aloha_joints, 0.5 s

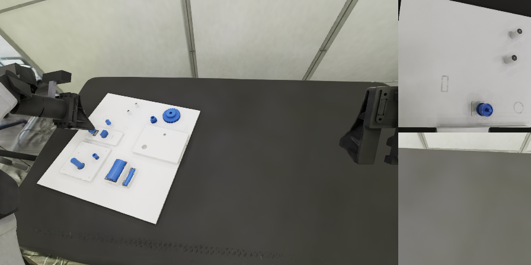R joints 1 71 72 -41 0 0, 338 -246 238, 76 1 -65, 2 -100 0, 73. L joints 25 146 134 -59 32 28, 509 405 44, 47 -36 -81, -22 -93 29, 7. Camera 161 7 526, 57 8 -82, 4 -100 -6
[0.429, 2.549, 2.334, -1.030, 0.551, 0.482, 0.10, 0.013, 1.247, 1.250, -0.712, 0.003, -0.004, 0.99]

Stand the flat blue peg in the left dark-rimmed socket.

[0.429, 2.587, 2.353, -1.039, 0.544, 0.486, 0.00, 0.013, 1.247, 1.250, -0.712, 0.003, -0.004, 0.99]
